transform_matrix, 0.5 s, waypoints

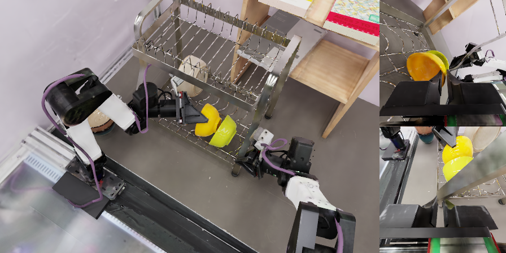R 259 -71 107, 1 95 -30, 100 -2 -3, 13. L 307 78 144, 59 -81 -5, -42 -36 83, 9. Camera -165 -161 984, 43 27 -86, 53 -85 0
right matrix: 0.031 0.999 0.014 0.259 0.299 -0.022 0.954 -0.071 0.954 -0.026 -0.300 0.107; gripper: 0.013
left matrix: 0.692 -0.422 0.585 0.307 0.465 -0.359 -0.809 0.078 0.552 0.832 -0.053 0.144; gripper: 0.009

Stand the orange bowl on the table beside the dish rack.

right gripper: 0.000
left matrix: 0.649 -0.484 0.587 0.309 0.475 -0.345 -0.809 0.078 0.594 0.805 0.006 0.164; gripper: 0.000
